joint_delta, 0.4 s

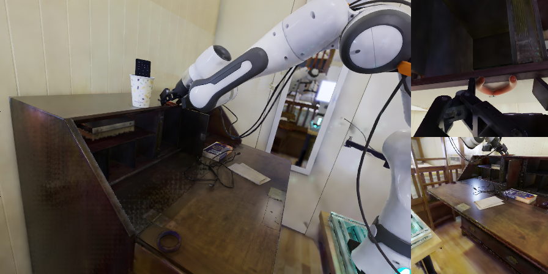R joints 24 34 -39 -101 10 177 17, 815 -162 257, 69 -34 -64, 44 90 0, 73. Camera 366 587 421, 31 -90 -32, -91 -38 17

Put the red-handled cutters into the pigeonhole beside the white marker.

R509497492496493500506439
